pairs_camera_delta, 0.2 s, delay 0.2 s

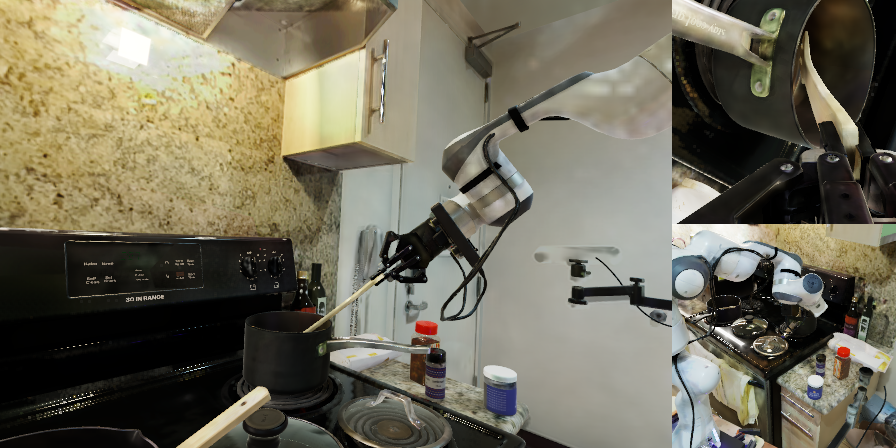R 85 112 700, -81 58 -7, -59 -81 2, 8. Camera 360, 5 -100 3

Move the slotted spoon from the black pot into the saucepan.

position x=-16 y=+23 z=+6 rotation rx=+1.6 ry=+0.4 rz=+0.6 grip=-8
